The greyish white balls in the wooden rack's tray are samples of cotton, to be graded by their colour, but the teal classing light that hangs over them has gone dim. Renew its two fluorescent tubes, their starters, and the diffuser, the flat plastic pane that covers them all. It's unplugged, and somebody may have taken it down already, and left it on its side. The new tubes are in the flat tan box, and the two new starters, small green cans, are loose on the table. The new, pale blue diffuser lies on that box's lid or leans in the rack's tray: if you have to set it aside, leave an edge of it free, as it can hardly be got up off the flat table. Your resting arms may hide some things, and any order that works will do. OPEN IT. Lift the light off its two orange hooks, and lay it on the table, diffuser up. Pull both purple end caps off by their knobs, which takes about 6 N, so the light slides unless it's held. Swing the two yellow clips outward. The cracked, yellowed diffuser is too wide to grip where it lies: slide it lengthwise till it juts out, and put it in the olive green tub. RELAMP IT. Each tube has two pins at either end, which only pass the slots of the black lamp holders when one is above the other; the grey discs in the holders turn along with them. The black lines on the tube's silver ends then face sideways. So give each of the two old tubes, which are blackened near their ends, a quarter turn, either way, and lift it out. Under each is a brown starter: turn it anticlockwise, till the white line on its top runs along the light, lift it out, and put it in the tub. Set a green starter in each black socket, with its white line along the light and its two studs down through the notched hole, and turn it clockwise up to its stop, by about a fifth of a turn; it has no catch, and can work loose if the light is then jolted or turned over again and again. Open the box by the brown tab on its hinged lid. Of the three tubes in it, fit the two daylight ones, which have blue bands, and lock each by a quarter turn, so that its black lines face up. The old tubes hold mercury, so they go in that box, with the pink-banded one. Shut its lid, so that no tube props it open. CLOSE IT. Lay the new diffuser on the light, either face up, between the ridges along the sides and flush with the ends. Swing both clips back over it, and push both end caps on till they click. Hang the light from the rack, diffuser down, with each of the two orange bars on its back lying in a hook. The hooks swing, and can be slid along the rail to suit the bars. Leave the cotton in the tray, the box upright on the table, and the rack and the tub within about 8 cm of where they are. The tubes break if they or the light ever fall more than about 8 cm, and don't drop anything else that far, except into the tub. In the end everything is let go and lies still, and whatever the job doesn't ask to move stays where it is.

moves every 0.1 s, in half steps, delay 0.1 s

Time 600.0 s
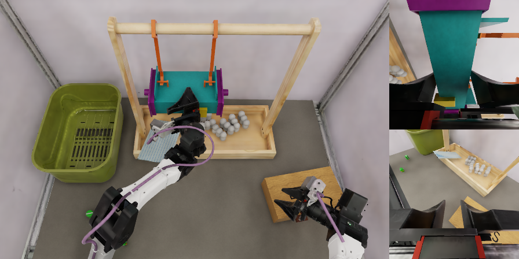C560 R564714314425526561563500577042 L491688390466499594499400498087

L495508506
L493506505496500502460
L495504503497498500460
L497502503497500500460
L499500502500498500460
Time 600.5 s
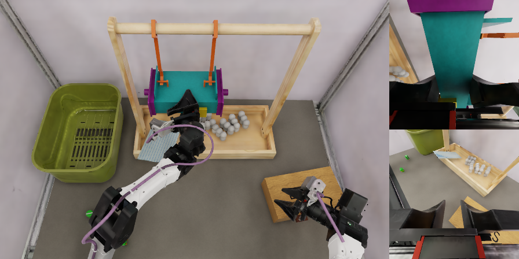C560 R564714314425526561563500577042 L490688390467500594501400500064

L497500500500498500460
L497502500500498500460
L497494500
L497488500
L497478500
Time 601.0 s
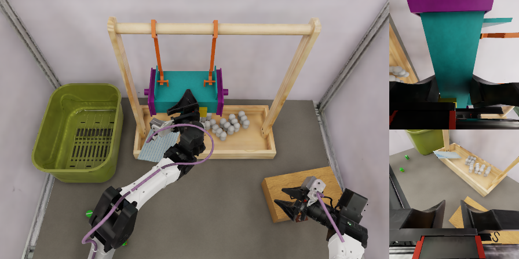C560 R564714314425526561563500577042 L490688391467500594501400500064

L497470500
L497470500
L497472497
L497474497505500497490
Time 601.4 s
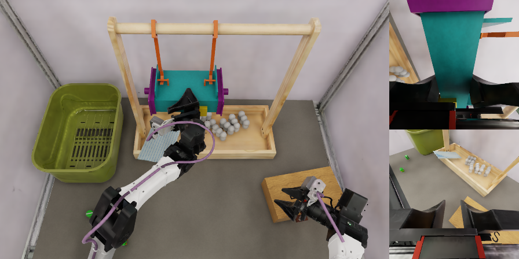C560 R564714314425526561563500577042 L490688391466502594502400503064

L497474495505500497490
L495474496505500497490
L497474495505500497490
L497474495505500497490
L498476496505500497490
L498476496505500497490
L497476497505500497490
L497476497505500497490
L498478496505500497490
L497478497505500497490
L497478497505500497490
L498478496505500497490
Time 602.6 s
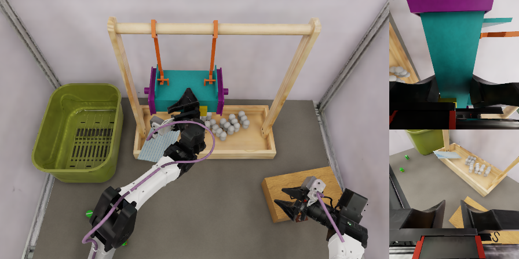C560 R564714314425526561563500577042 L490688391466502594502400503064

L497480497505500497490
L497482497504500495490
L497482497505500494490
L497482497505500494490
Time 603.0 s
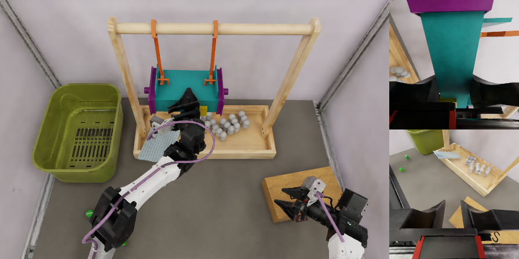C560 R564714314425526561563500577042 L490687391466501594503400503064

L498482496505500494490
L497484497504500495490
L497484497504500495490
L497484497504500495490
L498484496504500495490
L497484497504500495490
L497484497
L497486497
L497486497
L498486499
L498488499
L500492500
hold
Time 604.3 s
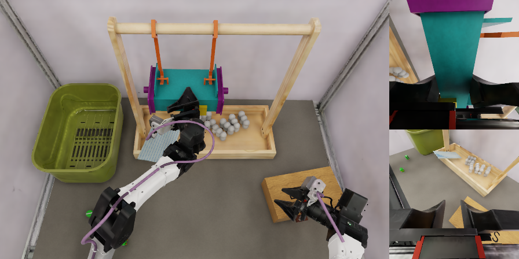C560 R564714314425526561563500577042 L490686391466501594502400502064

hold
hold
L505494491
L508490484
L507490472503500497490
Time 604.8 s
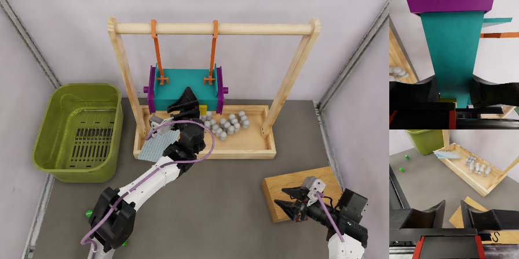C560 R564714314425526561563500577042 L490686391466501594502400502064

L506490461
L503498456
L507504451
L508508452
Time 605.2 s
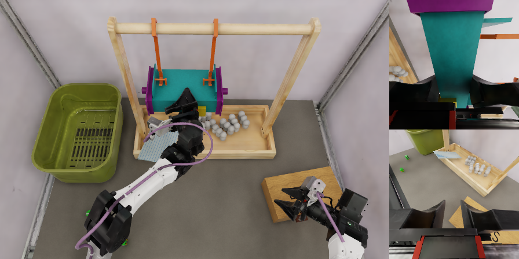C560 R564714314425526561563500577042 L489684387467501594501400501064

L507508451
L504508464
L501508467
L500508472
